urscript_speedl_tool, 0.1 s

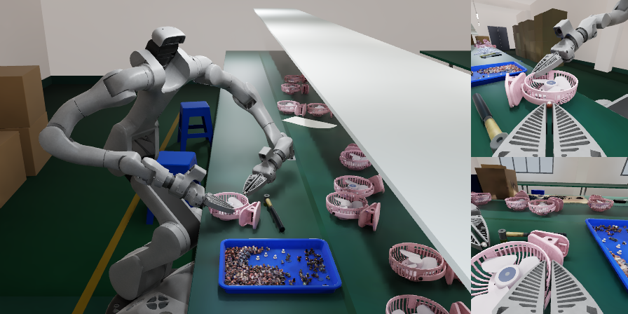R -19 778 1565, 88 48 4, 6 -2 -100, 8. L 47 786 1739, -54 31 -78, -82 1 57, 10. Base. Camera 847, 0 34 94, 100 0 0

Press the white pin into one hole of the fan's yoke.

speedl(in_tool([0.001, -0.007, -0.002, 0.00, 0.00, 0.00]), a=5) # right
rq_move(255) # right
speedl(in_tool([-0.013, -0.001, 0.011, 0.00, 0.00, 0.00]), a=5) # left
rq_move(243) # left
set_base([0.000, 0.000, 0.00])
